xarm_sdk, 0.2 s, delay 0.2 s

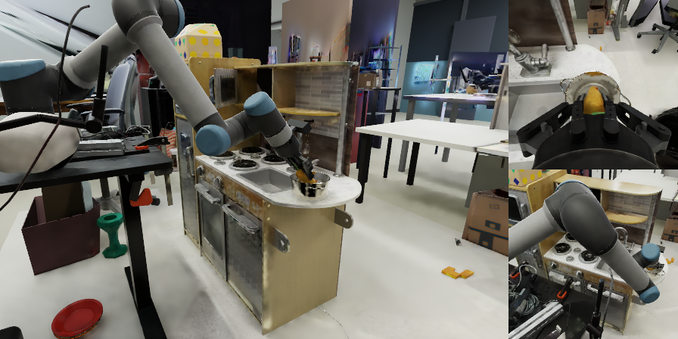R 731 -407 144, 62 0 -79, 0 -100 0, 33. Camera 150 -1117 437, 46 84 -30, 87 -48 0
arm.set_servo_cartesian([730.6, -406.6, 144.3, -179.9, -38.1, -0.3])
arm.set_gripper_position(326)

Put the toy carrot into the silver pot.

arm.set_servo_cartesian([731.7, -406.1, 144.4, -179.9, -38.2, -0.2])
arm.set_gripper_position(556)
